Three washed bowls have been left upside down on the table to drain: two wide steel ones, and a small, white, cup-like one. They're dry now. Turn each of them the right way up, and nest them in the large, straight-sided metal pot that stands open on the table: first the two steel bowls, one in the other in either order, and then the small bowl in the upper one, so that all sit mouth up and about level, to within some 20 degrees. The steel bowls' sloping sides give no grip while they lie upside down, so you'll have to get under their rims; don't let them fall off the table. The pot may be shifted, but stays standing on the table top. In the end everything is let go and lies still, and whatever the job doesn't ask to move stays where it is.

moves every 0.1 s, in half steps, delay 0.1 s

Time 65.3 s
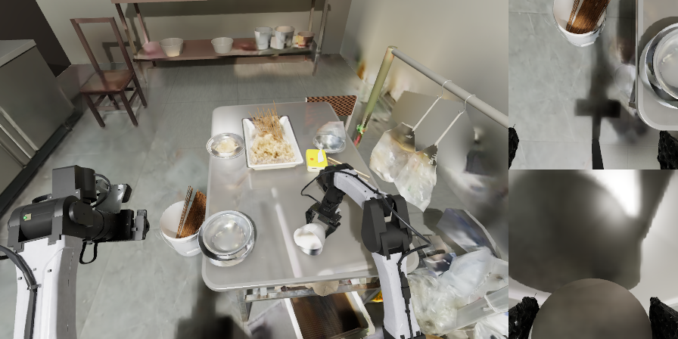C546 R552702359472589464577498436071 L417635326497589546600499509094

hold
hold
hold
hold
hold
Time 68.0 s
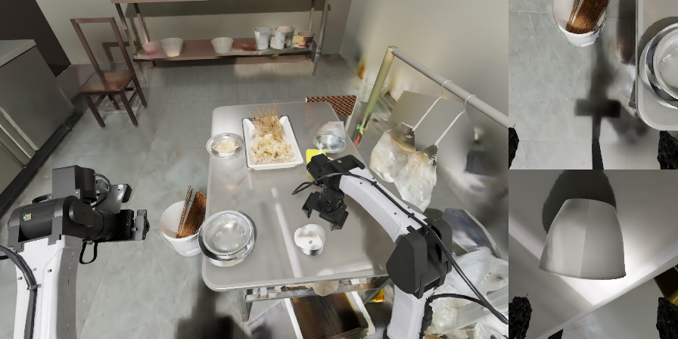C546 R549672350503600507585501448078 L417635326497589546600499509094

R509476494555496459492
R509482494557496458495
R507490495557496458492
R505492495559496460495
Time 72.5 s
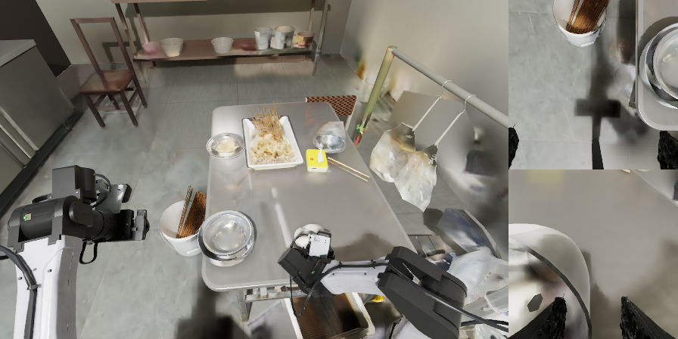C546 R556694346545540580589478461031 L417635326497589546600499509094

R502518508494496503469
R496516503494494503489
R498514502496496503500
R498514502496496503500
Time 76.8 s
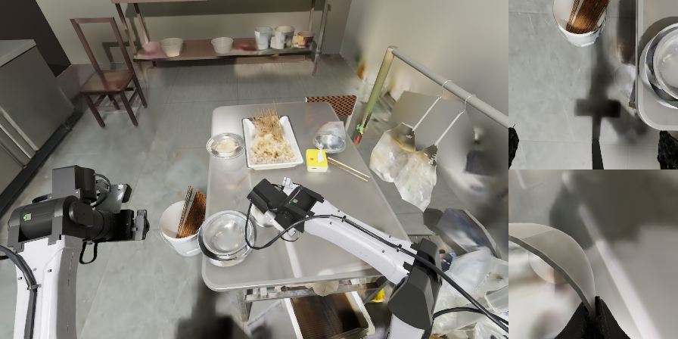C546 R517660352508582557595511471005 L417635326497589546600499509094

R394536478461494522496
R416540476465494519496
R417552470463494519496
R412558466459494520496
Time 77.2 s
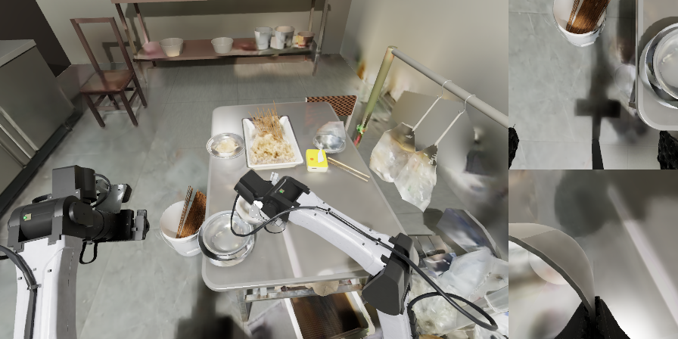C546 R506659352499587550594517471005 L417635326497589546600499509094

R399558473460494524496
R393572476459492529496
R397584473457492531496
R408580475459492530496
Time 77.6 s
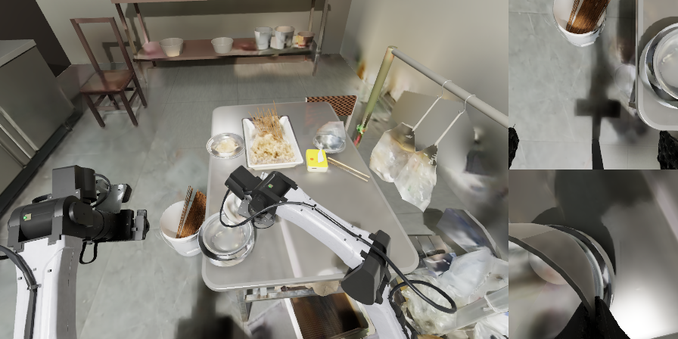C546 R494663353488591540592525470005 L417635326497589546600499509094

R418590477458492535496
R427592480461492538496
R438586484465494538496
R453572487471496528496
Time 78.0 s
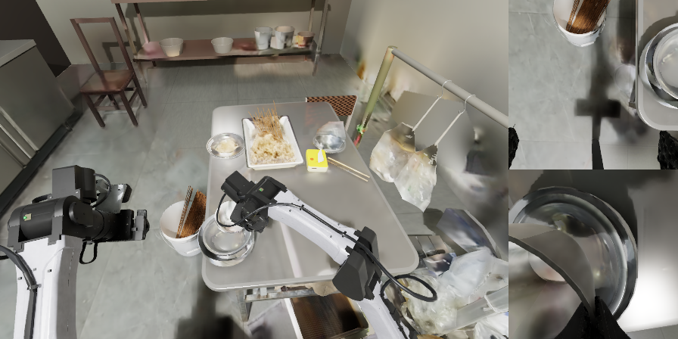C546 R488676350480595524591527468005 L417635326497589546600499509094

R455544490480494524496
R455534490483494518496
R462536485484494513496
R468542484483494509496
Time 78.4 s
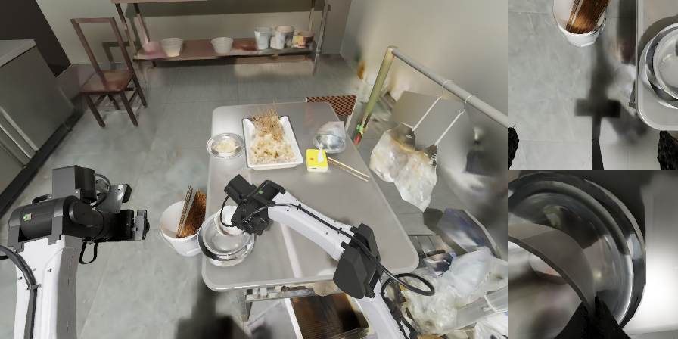C546 R487679351476595522589530467005 L417635326497589546600499509094

R470548483483494507496
R470554483481494506496
R472560483480492504496
R472560483480492504496
R472556483481494506496
R474552483483492505496
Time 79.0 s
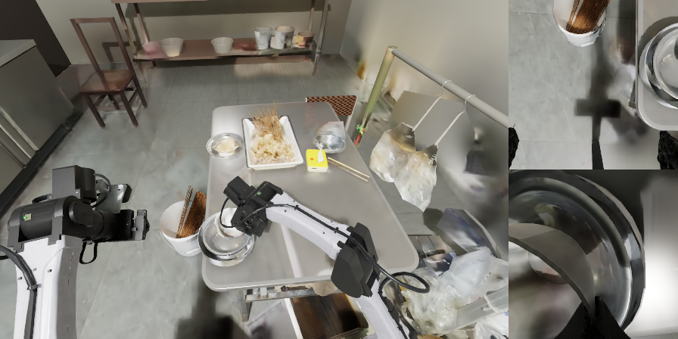C546 R487682351478595520590528466005 L417635326497589546600499509094

R474546483483492505496
R474546483483492505496
R474546483483494505496
R474544483483494505496
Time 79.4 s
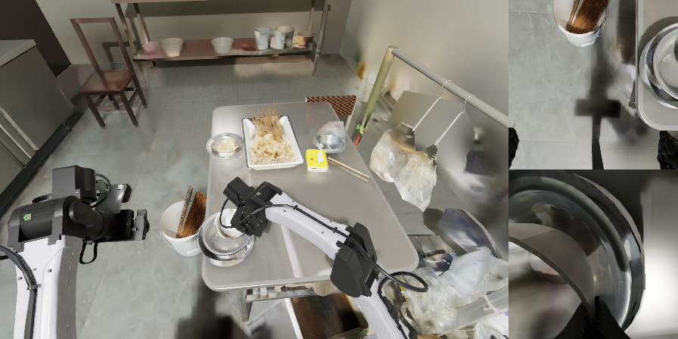C546 R487682350478595520590528466005 L417635326497589546600499509094

R474542483483492507496
R475534485485494507496
R477518488489494508496
R482502491496496509496
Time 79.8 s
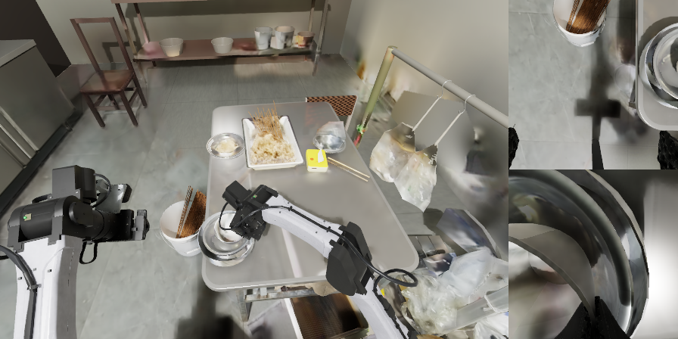C546 R485688349478597514590526466005 L417635326497589546600499509094

R489494494497498507496
R493494497
R500496498
hold
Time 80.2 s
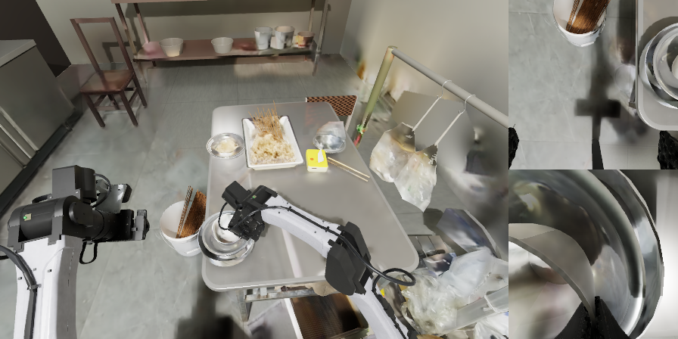C546 R483688348475596512590528466005 L417635326497589546600499509094

hold
hold
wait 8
R500498498500500500518
R500498498500500500518
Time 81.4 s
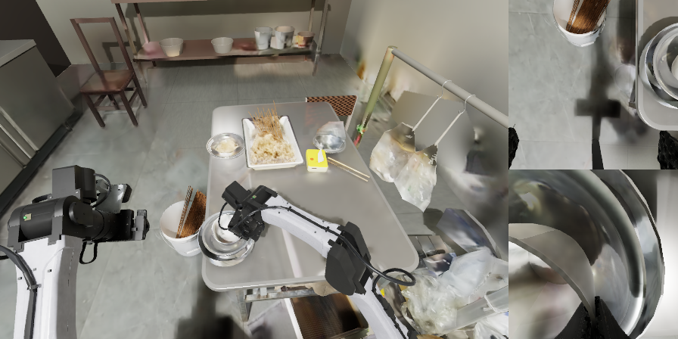C546 R483688348475596512590528466008 L417635326497589546600499509094

R502498498500500500514
R503498495
R503498495
R503498495
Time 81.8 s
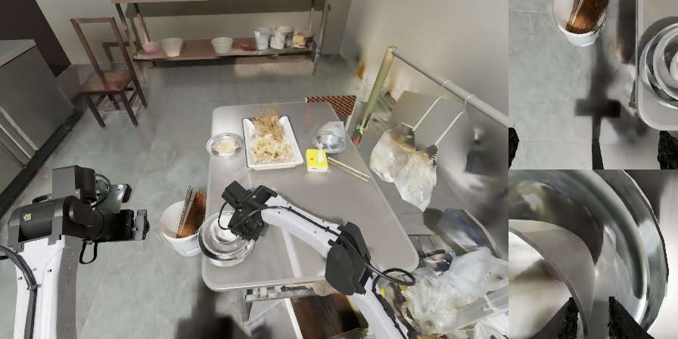C546 R483688349474596513590529467022 L417635326497589546600499509094

R500454500505500507509
R498408502513500516509
R502380498516500521512
R505368493517500523508
R528386476511500516533
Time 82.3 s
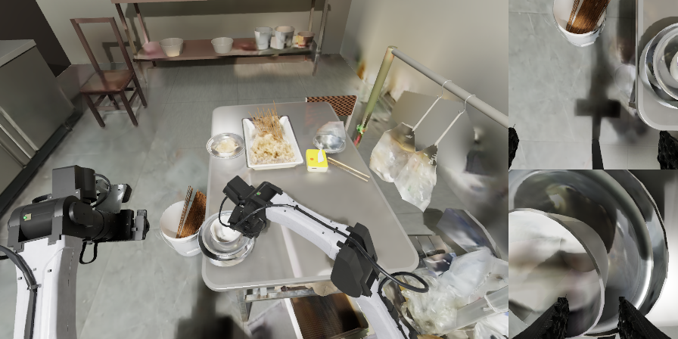C546 R483674349466592519587538469037 L417635326497589546600499509094

R550418462505500505529
R565442448498500498540
R572450443495500495528
R555472459495500493516
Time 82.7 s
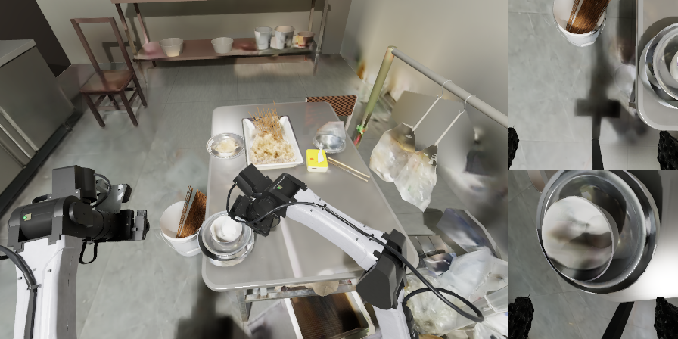C546 R489659343461589523585545471092 L417635326497589546600499509094

R536494475495500493500
R520514488495500493500
R515526493494500491500
R513524493494500491500
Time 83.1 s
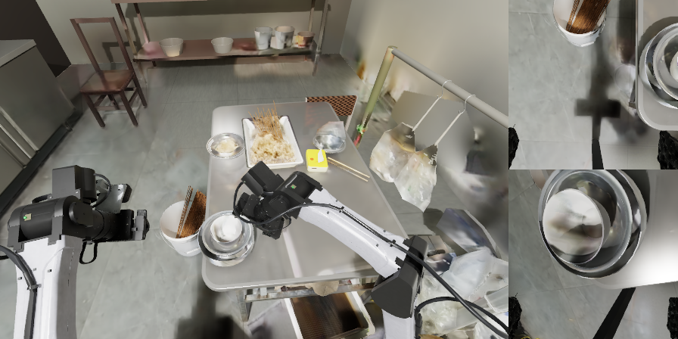C546 R492655341461589523585545471093 L417635326497589546600499509094

R511520494495500493500
R509518496495500495500
R507514496
R504508499
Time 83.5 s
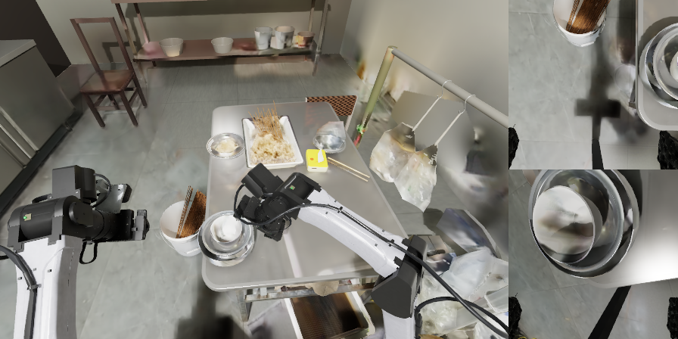C546 R494657340463591522586542470093 L417635326497589546600499509094

hold
hold
hold
hold
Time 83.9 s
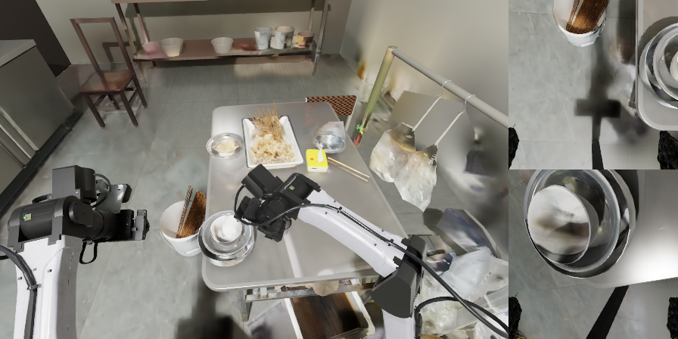C546 R494658340464591521586541470093 L417635326497589546600499509094

hold
hold
hold
hold
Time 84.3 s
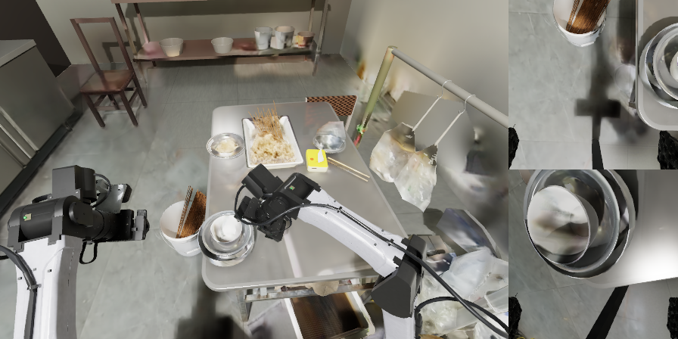C546 R494658340464591521586541470093 L417635326497589546600499509094

hold
hold
hold
hold
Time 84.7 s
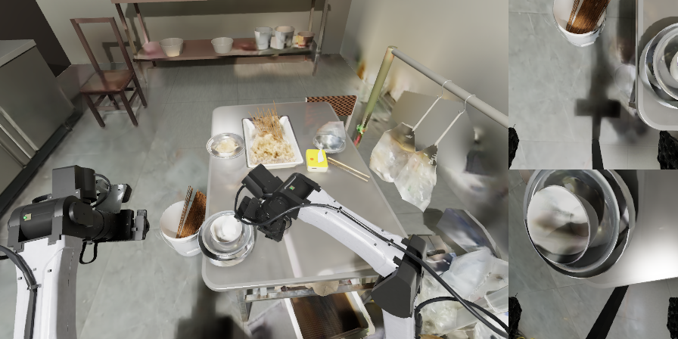C546 R494658340464591521586541470093 L417635326497589546600499509094

hold
hold
hold
hold
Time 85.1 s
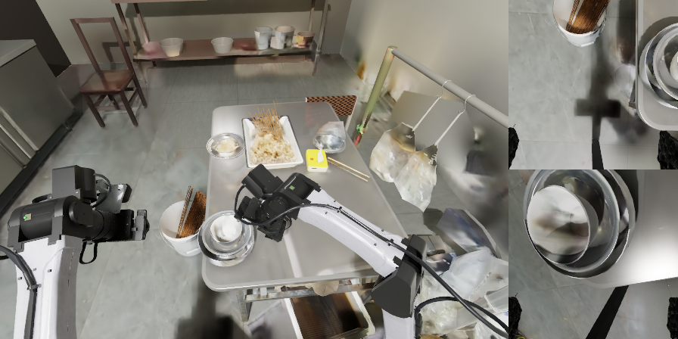C546 R494658340464591521586541470093 L417635326497589546600499509094

done
